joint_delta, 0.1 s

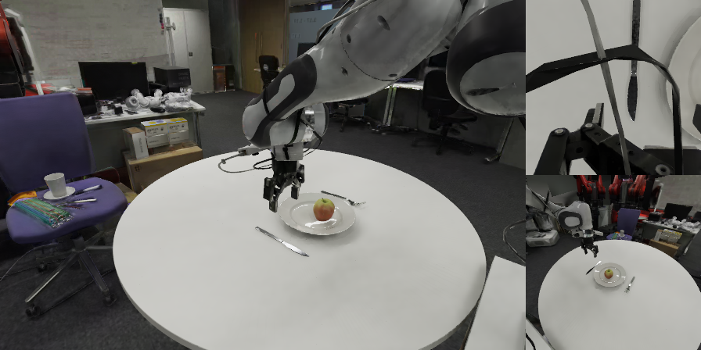R joints 52 46 -57 -107 48 126 152, 626 13 134, 0 -1 -100, 0 -100 1, 87. Camera 183 556 560, 63 -65 -43, -72 -69 -1

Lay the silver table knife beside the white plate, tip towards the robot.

done
